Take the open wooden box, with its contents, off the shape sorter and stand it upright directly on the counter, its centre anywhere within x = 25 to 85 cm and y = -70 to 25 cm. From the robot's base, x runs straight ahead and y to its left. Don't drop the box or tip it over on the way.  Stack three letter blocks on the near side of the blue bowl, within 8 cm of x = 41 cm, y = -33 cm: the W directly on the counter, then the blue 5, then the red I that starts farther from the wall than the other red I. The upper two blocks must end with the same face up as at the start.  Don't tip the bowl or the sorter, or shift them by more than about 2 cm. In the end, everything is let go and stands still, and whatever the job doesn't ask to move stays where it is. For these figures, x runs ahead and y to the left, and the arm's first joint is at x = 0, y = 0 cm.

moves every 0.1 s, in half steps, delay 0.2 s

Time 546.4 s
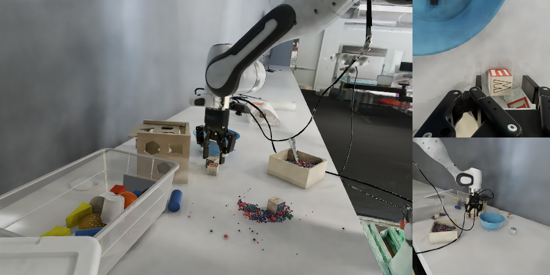C517 R511589462501600498579498439059e587462395

R496510506503500503460
R496510506503500503462
R496510506503500503470
R498510505503500501471
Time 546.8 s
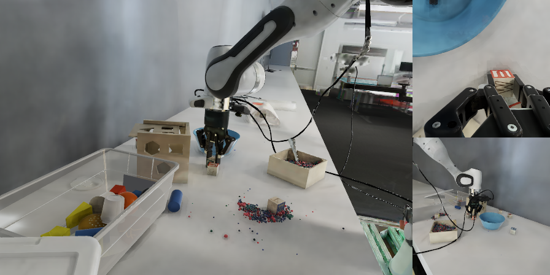C517 R511589462501600499579498439030e586462395

R499510503503500501471
R501510502
R502510499
R504510499
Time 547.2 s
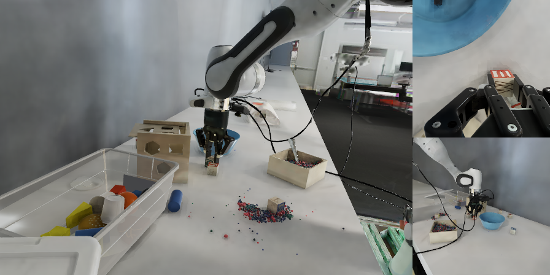C517 R510589463500600500579500439029e586462396

R504510499
R504494499
R504478499
R504460499
R504442499
R506428498
R508418497
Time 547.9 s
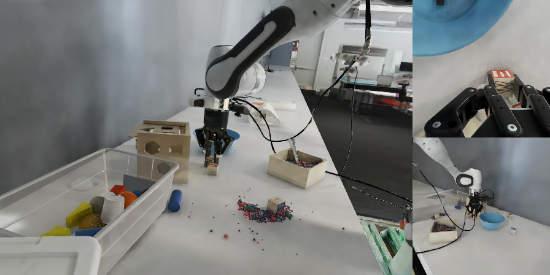C517 R510589463499600500579501439029e587462395

R512432498
R512448498500502494490
R515466501500502494490
R513476501499502492490
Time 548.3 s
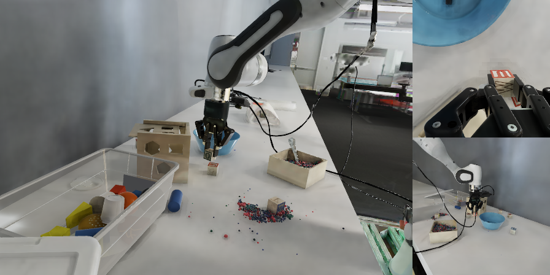C517 R509582463497600500580503440029e590460395

R514480503501502491490
R513480501501502491490
R510480503500502496490
R505482502
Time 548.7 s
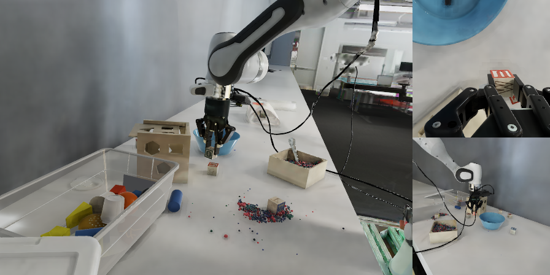C517 R509580462498600500580501440029e591459394

R503488501
R501496497
hold
R499504496
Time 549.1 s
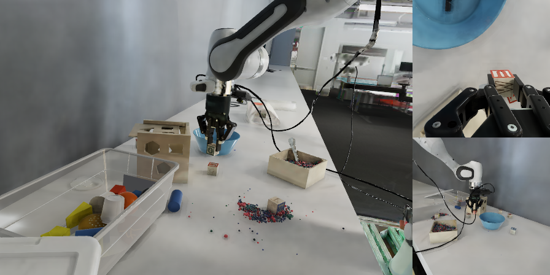C517 R510578463500600500579500439029e592459394

R499504496
R500504500
R502504499
R503504501
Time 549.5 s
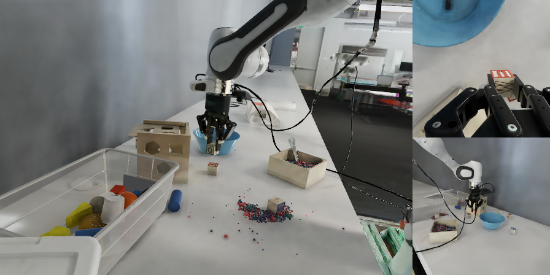C517 R510577463500600500579500439029e592459394

R503504501
R500504500
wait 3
R506486504502506499490
R512470508502512499490
R529468515500526500490
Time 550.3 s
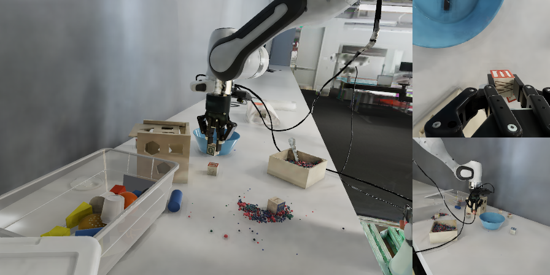C517 R511578463500600500579500439029e592458394

R546470519500538500490
R560478523498546501490
R568488522498550501490
R569494519498550501490
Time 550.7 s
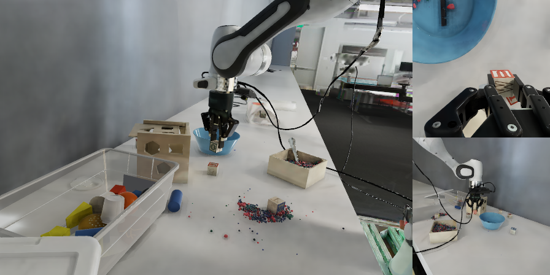C517 R514575466500600501571500429029e594458394

R568496517498550501490
R566496518501552502490
R565496521501552502490
R564496523501552504490
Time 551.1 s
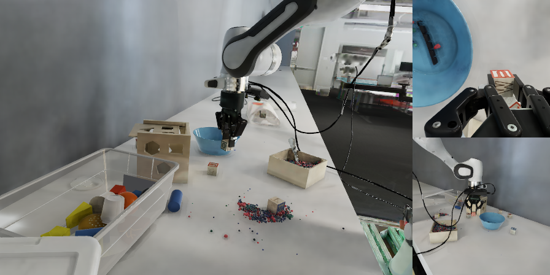C517 R523576470502600500550499414029e597456394

R563496526501552504490
R561498527502552506490
R561498527504552505490
R561500527504552505490
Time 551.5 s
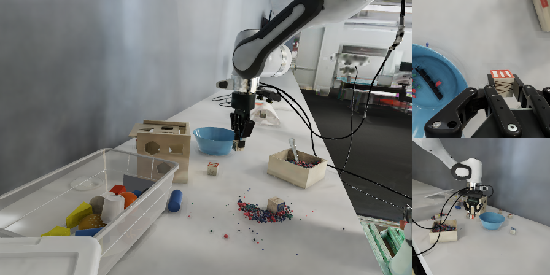C517 R533577474502600499526498403029e601455395

R560500525503552503490
R558504525501552504490
R559506527502552506490
R549518524504544505490
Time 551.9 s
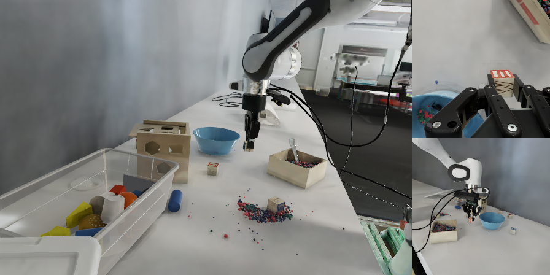C517 R542578478502600499499499400029e603454396

R537526518502534506490
R523530511502526506490
R508522505502516506490
R500522506502510506490
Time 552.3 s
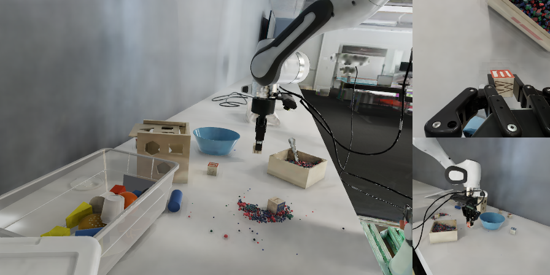C517 R551581481502600499479500402029e605454396

R494522507501506504490
R492522507501506504490
R492524507501504504490
R492524507500504506490
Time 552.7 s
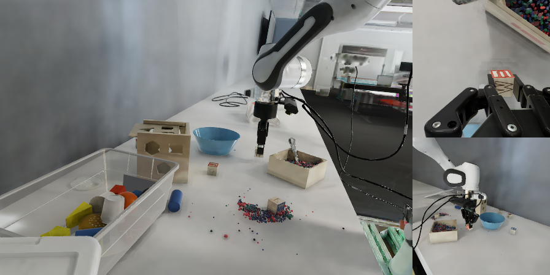C517 R552584481502600500475500403029e604455397

R489524506500504506490
R489522506
R490516508
R489510506
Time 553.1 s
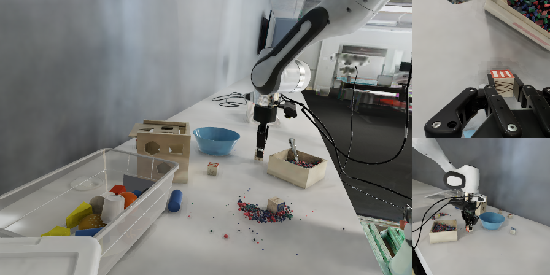C517 R552587481502600500473500404029e602455398

R489506506
R489504506500498506490
R489502506500498506490
R489502506500498506490
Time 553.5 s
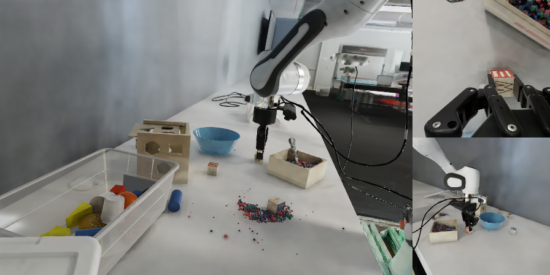C517 R552589481503600500472500404029e601456398

R493502505
R498502505
R499502503
hold
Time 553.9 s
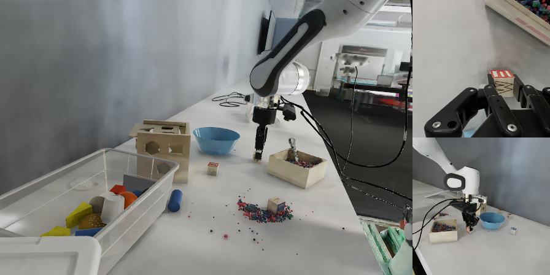C517 R551589482500600500473500404029e601456398

hold
hold
hold
R500500500500500500526
R500500500502500499526
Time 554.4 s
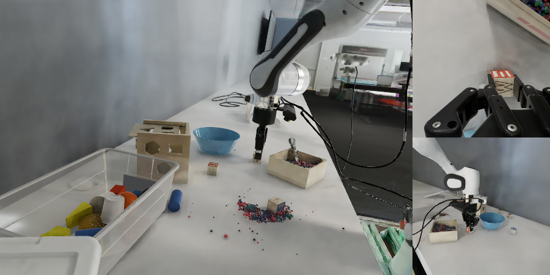C517 R551589482500600500473500404029e601456399

R500500500502500499526
R500500500499500498518
R502500499499500498510
hold
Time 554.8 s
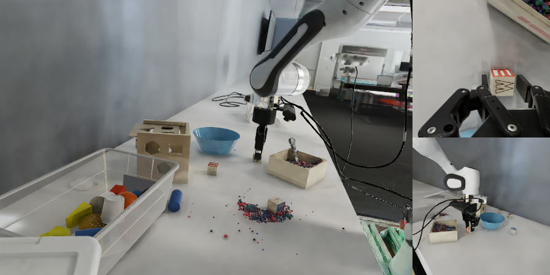C517 R551589482499600500473500404050e601456399

hold
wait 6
R500478500
R500456500
R499424492500502500500
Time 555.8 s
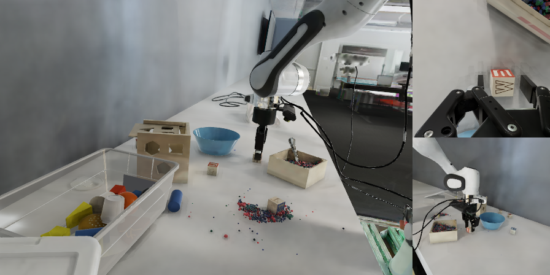C517 R551589482500600500473500404055e601456398

R499396481501506502500
R501390457501512502500
R502392435500518504500
R502418414500522504500
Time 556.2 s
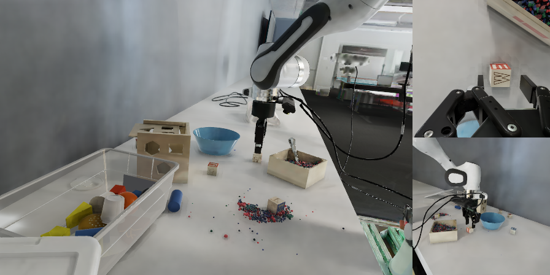C517 R550582482502600500473501404055e605454397

R505446398500524504500
R505474387500524504500
R503490382500526504500
R503496382500526504500
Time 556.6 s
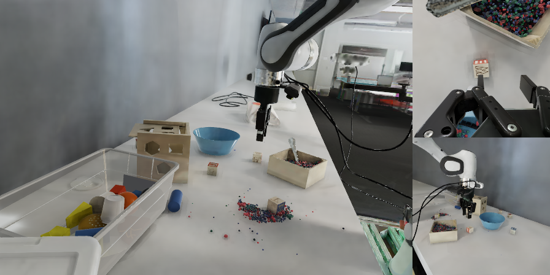C517 R550570474502600501464501407055e617451391

R502498384500526504500
R501498387500526504500
R502498389502526506500
R502498390502526506500
